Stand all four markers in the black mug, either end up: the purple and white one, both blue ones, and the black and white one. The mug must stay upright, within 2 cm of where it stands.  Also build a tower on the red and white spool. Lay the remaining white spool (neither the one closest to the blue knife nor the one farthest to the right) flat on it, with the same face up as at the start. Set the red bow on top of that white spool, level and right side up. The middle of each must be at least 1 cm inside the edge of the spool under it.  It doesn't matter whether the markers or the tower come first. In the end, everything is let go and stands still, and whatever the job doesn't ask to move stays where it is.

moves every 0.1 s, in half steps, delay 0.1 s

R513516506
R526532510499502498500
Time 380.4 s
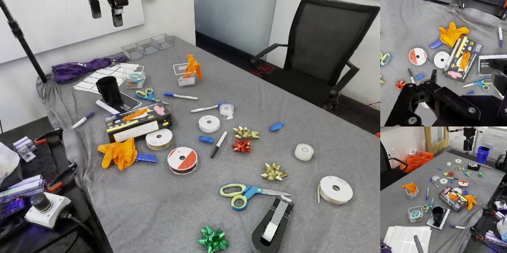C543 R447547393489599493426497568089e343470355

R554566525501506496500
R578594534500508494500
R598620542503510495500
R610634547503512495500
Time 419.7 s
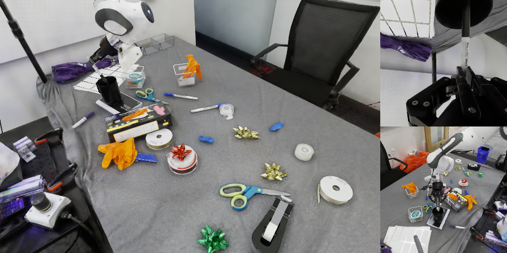C543 R392605464421556523471499404011e388489378

R519568515
R518552515
R515540514
R513534515
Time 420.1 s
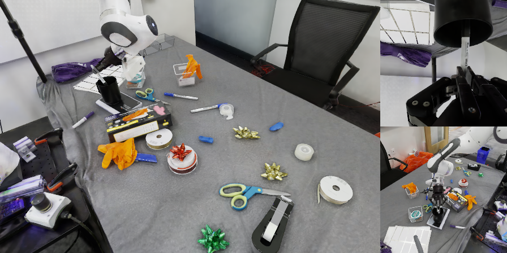C543 R393612463420555524471499404011e393494379

R513530513
R511526513
R511524513503502495520
R511522513503502495520
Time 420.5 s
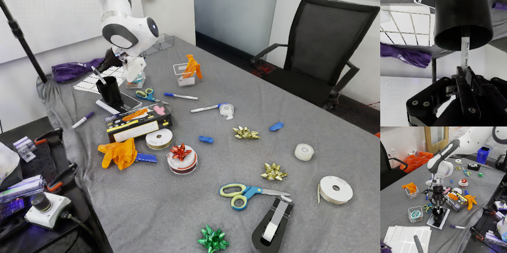C543 R394614463420555524471499404011e394495379

R511522513501502496519
R506518511501500497511
R503512510
R502506506
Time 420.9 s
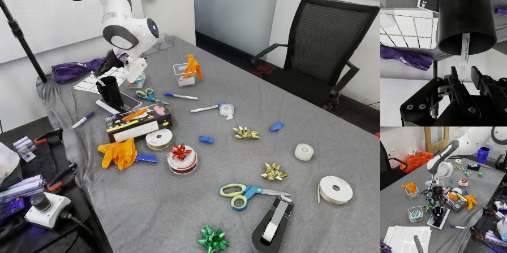C543 R395616464421557524471500404030e394496380

R503502501
hold
hold
hold
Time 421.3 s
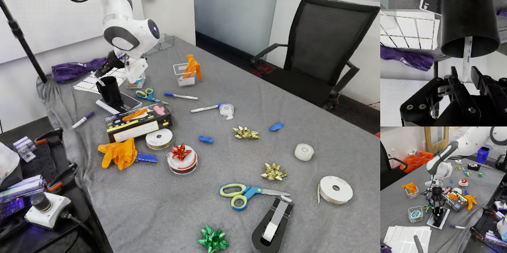C543 R395617465421557524471501404030e395496381

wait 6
R505478496
R511458494
R523422486499508496500
R529390478496514493500
R516410472490536482500
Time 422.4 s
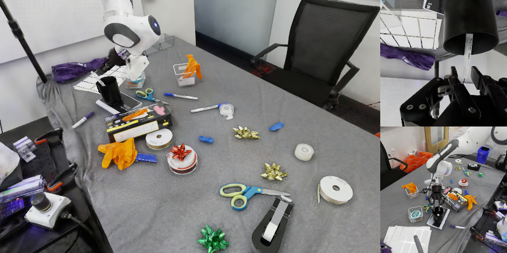C543 R398613465423558525470502405030e392494380

R494442468483556474500
R471488461474570466500
R457518453469576462500
R455534445462578462500
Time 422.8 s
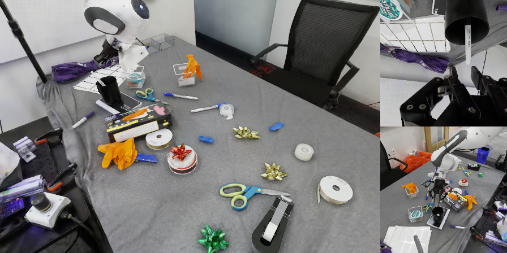C543 R401606464438568539449503414030e378483376

R458536440459580463500
R462534441455580466500
R467530443457580470500
R471526448459576476500
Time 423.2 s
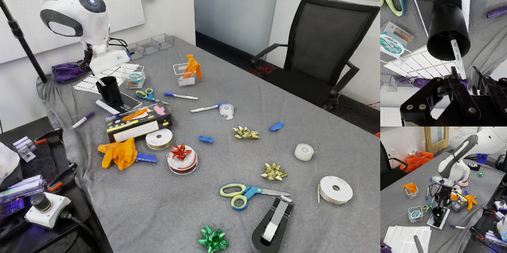C543 R395613459467584542422500438030e359475375

R476524453462572479500
R481522460465566484500
R486522463467560488500
R488520468470554491500
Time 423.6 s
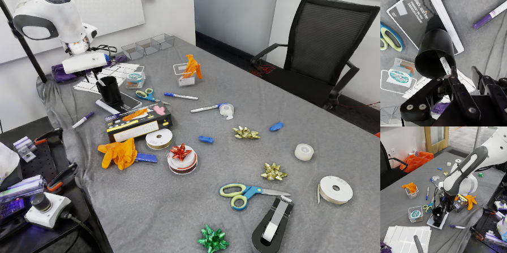C543 R391617454489594531406500466030e350473375

R489518472472550492500
R490516474475548495500
R490518476477548495500
R490520476476548497500
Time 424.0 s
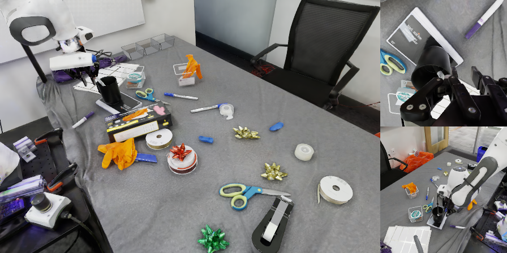C543 R389620451497598518401500486030e349473376

R490522476477550499500
R486526475473552502500
R481530475470554505500
R481532475467558509500
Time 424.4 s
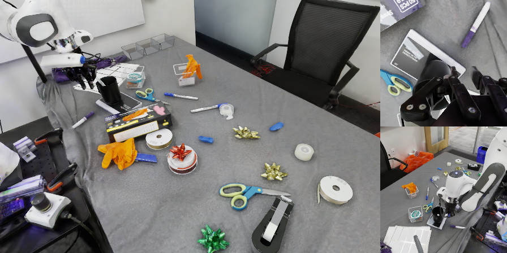C543 R387623448502600506400502507030e351473376

R484532478468562510500
R486544482470558512500
R482558485473552513500
R484562490480538511500
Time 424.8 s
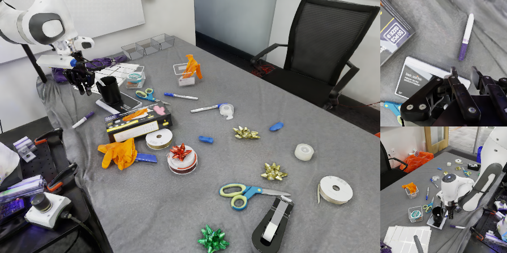C543 R385628443499600491405502532030e357475378

R486562496486526509500
R491544499492516507500
R494526502493512504500
R497512505496510501500
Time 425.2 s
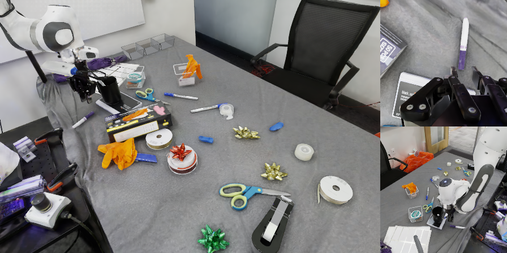C543 R384635442493599486409500542030e367479382

R499504504496508499500
R499502504495508497500
R499502503495508497500
R498502501496506499500
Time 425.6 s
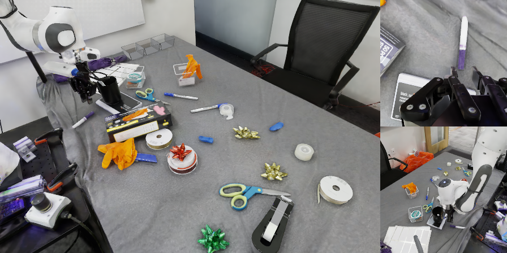C543 R384636442493599485410500543030e368479383

hold
hold
hold
hold
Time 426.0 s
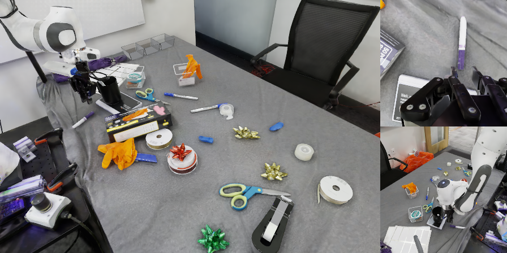C543 R383636442493598484411501545030e368480383

hold
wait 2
R494516496
R489530491
R480554483500502500500
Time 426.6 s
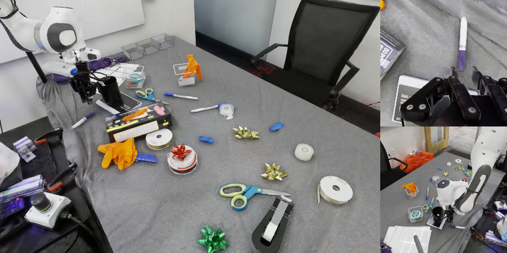C543 R383637442493598483411501545030e369480384

R472574484
R470578486505504503500
R469576489508504504500
R477556493508504504500
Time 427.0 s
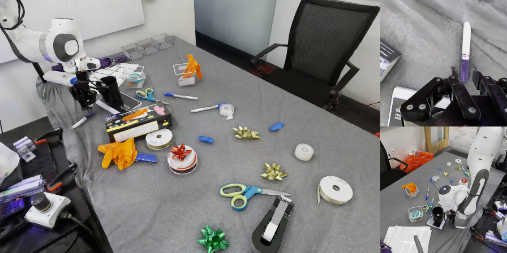C543 R381646438494598481411503545030e374484388

R483538499507502502500
R489522504507502502500
R492512509508502499500
R495506510508502499500
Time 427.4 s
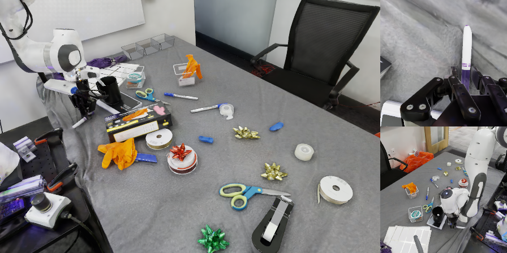C543 R379652436492598481411502546030e378488392

R495504512508502499500
R493502511507500502500
R493502511507500502500
R493502511507500502500
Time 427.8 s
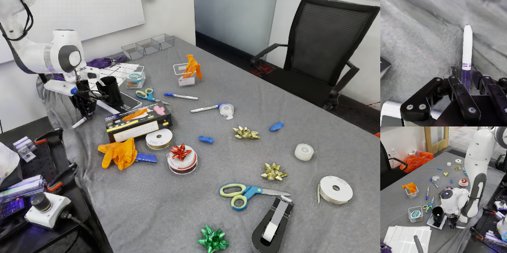C543 R379653436493598481411502546030e378489393

R494502508506500500500
R495500504504500501470
R496500499503500501470
R497498497500500500473
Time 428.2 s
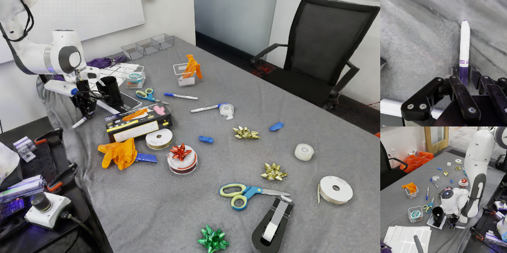C543 R379653438492598484411501546023e378489393

R499498496500500500482
R499498496500500500487
R501498497500500500487
R501498497500500500487
R501498497
R501498497
R501498497
R501498497
R501498497
R501498497
R501498497
R501498497
R503478503
R507458508
R511418520504494499490
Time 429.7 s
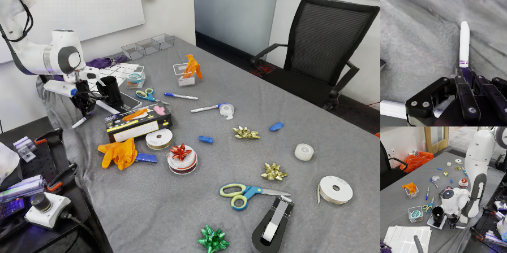C543 R378653438492599485412500547014e377488392

R516384524505488496490
R519368521510474491490
R521364514515462487490
R518380505518456486490
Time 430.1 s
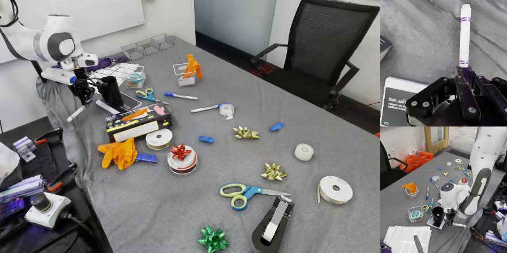C543 R380639444493599492409497541014e369481384

R516394499520452485490
R516412499523454486490
R516422503523458486490
R515430508524460488490
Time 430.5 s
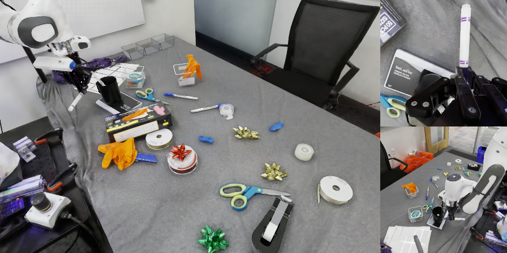C543 R382625446498600503402497521014e350473376

R509436516524460490490
R505436523527456493490
R503438528530454497490
R502440533534450500490
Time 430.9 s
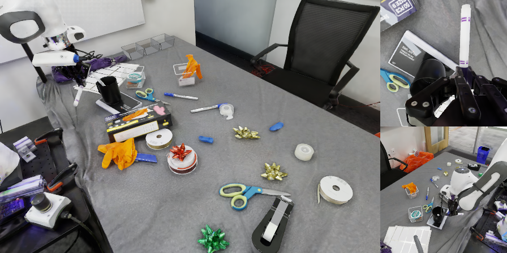C543 R385617446500599515400500502014e338471371

R500444534535446504490
R497448537536440507490
R493448542538436513490
R493444551542432518490
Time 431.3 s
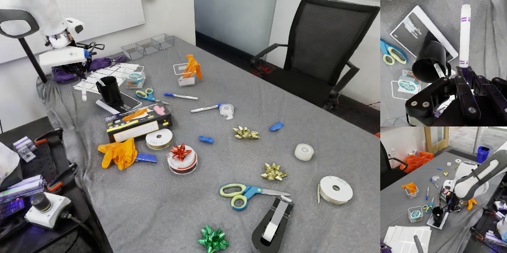C543 R387610447495595530403502477014e335471366

R496440558545428523490
R499438563547426529490
R502436565546424533490
R508442565544422538490
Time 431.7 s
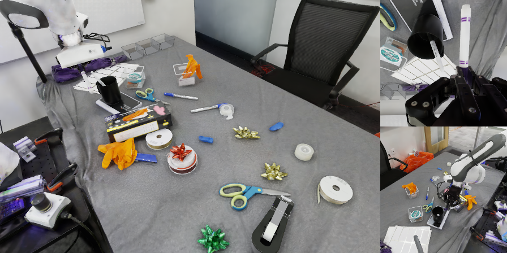C543 R387602451473587542416500445014e340470364

R516450562541420542490
R522460556535422543490
R525466553529424545490
R524480547524432543490
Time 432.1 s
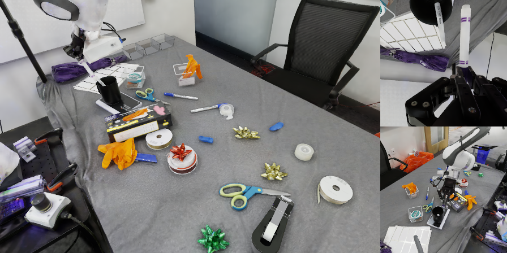C543 R387593456443571542442500419014e353472370

R522492543519438540490
R519516534514454529490
R515532527509468520490
R510528518506480513490
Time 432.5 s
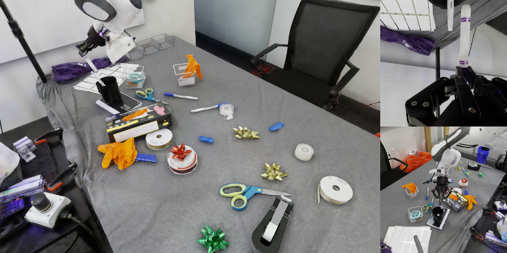C543 R390592460424558530464500407014e369479380

R504512513506486511490
R501498510504488507490
R501490508504490507490
R500488506504490505490
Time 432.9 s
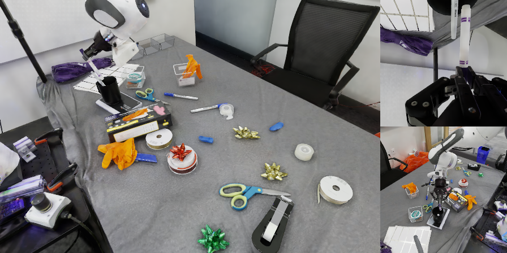C543 R391596461421555528467500406014e374482383

R498490507504490505490
R500494506504492505490
R500500506501496504490
R501504504
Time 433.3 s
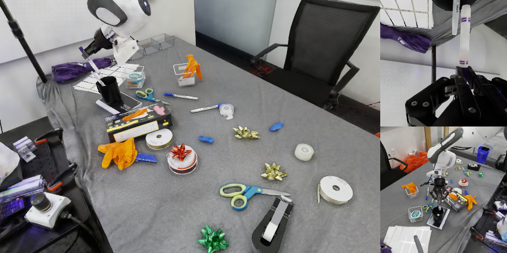C543 R390594462420554525470500405014e375483384

hold
hold
hold
R497496499
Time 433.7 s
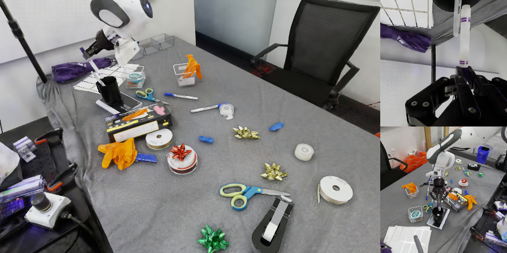C543 R391595462419553525471500404014e377484385

R497496499
R497496499
R497496499
R497498499
R499498498
R501514497
R506530498
R510554497
R514576498
R519594500
R521602501
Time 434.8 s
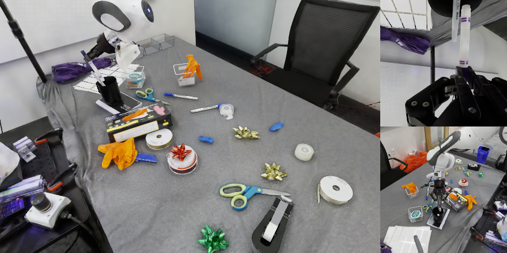C543 R391599461418552525471500404014e379486385

R521596501
R522588503
R522568503
R520554504e533530506
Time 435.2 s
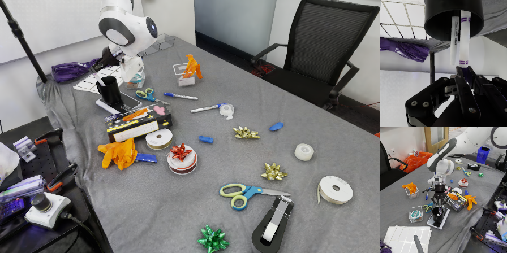C543 R392610460418552525471499404014e384491388

R518542505e528522502
R514534506
R513528506
R509526508
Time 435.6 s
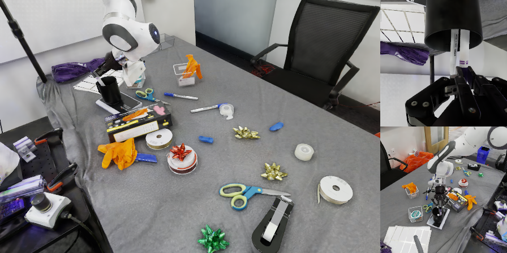C543 R393614460418552525471499404014e387493388

R507522508501500496517
R507522508501500496517
R509522508501500496517
R509522508501502496509
